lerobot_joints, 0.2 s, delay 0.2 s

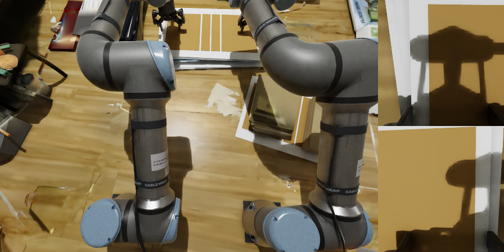R joints -82 -146 -46 -78 93 10, 846 -248 56, 0 5 -100, -3 -100 -5, 88. L joints -87 -148 -41 -81 87 3, 854 149 58, 0 -5 -100, -1 -100 5, 88. Camera 82 4 753, 35 4 -94, 5 -100 -3
{"right_j1.pos": -81.9, "right_j2.pos": -145.8, "right_j3.pos": -46.1, "right_j4.pos": -77.8, "right_j5.pos": 93.0, "right_j6.pos": 9.6, "right_grip.pos": 100, "left_j1.pos": -86.8, "left_j2.pos": -147.9, "left_j3.pos": -41.4, "left_j4.pos": -80.8, "left_j5.pos": 87.3, "left_j6.pos": 3.4, "left_grip.pos": 100}

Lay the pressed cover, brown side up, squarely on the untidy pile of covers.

{"right_j1.pos": -82.1, "right_j2.pos": -145.9, "right_j3.pos": -46.3, "right_j4.pos": -77.4, "right_j5.pos": 93.5, "right_j6.pos": 9.1, "right_grip.pos": 100, "left_j1.pos": -86.7, "left_j2.pos": -148.2, "left_j3.pos": -41.9, "left_j4.pos": -80.2, "left_j5.pos": 86.8, "left_j6.pos": 3.9, "left_grip.pos": 100}
